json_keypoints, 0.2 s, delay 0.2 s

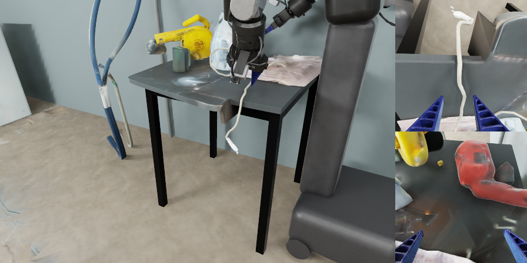R 334 -212 126, 79 13 -60, 15 -99 -2, 103. L 178 321 63, 16 -34 -93, 98 18 11, 40. Camera -182 1142 357, 49 -73 -47, -84 -55 -3
{"right": {"points": [239.3, -227.7, 197.3, 325.3, -151.1, 127.0, 343.3, -273.1, 124.2]}, "left": {"points": [158.8, 362.0, 174.2, 207.6, 326.7, 66.2, 149.2, 316.1, 59.7]}}

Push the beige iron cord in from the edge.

{"left": {"points": [162.4, 356.2, 157.6, 211.1, 320.6, 49.6, 152.6, 310.0, 43.3]}}
